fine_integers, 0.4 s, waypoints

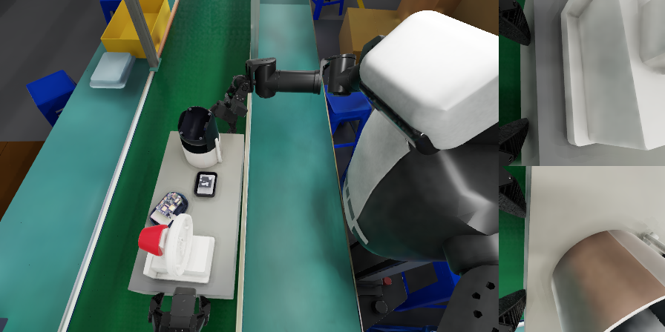R 492 -345 118, 51 49 -71, 82 -1 58, 92. L 501 182 120, 19 -61 -77, -97 2 -25, 92. Camera 311 245 922, 2 -52 -85, -100 -3 0
49183,-34480,11848,18472,21559,11693,9240,50122,18230,11981,18098,-20147,8941,9240

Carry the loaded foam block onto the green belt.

54632,-31079,10936,17794,22049,12435,9240,54592,16277,11746,17532,-20016,9541,9199
